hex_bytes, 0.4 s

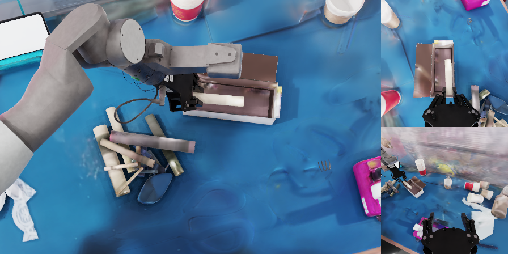R 447 711 185, -45 57 69, 84 1 54, 70. L 11 901 275, 47 88 -5, -9 -1 -100, 17. Camera 973, 0 97 24, 100 0 0

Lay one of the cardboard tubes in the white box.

8008008008008008000008B97528637E3820859DB5
